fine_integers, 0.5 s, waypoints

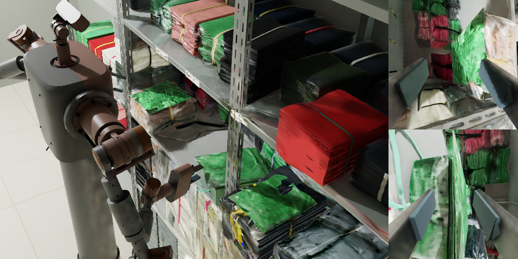R 421 -118 115, 94 30 -19, 23 -8 97, 45. L 378 478 244, 84 -44 -32, -34 4 -94, 60. Camera -386 -1361 1378, 44 69 -58, 84 -54 0
42053,-11813,11470,13064,15340,14024,4482,37850,47759,24400,-12474,18019,-13839,6045

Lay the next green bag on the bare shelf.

44332,-12445,13020,13016,15328,13978,4524,37863,47764,24420,-12477,18014,-13812,5971
